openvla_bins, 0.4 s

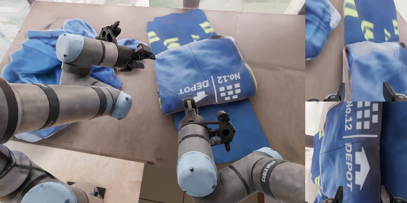R 126 19 691, 13 -42 90, 24 89 38, 60. L -19 -148 791, 66 -2 75, 68 -40 -61, 60. Camera 757, -8 -42 -90

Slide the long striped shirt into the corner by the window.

128 128 128 128 128 128 175 128 128 128 128 128 128 174
